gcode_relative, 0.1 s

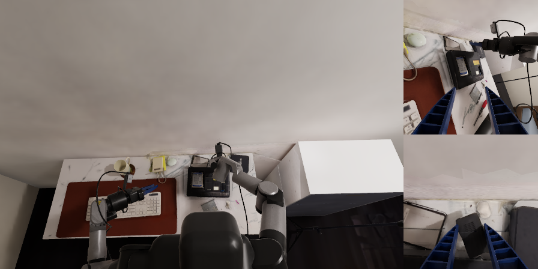R 537 -113 62, 52 1 -86, 4 -100 1, 40. L 342 245 214, 44 -81 -38, -31 -53 79, 46. Camera 53 -17 1366, 46 0 -89, -3 -100 -2

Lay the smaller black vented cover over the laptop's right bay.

T1 G91 G1 X-8.6 Y-0.7 Z11.3 A0.0 B0.0 C0.0 S24.4
T2 G91 G1 X0.0 Y0.0 Z0.0 A0.0 B0.0 C0.0 S45.0
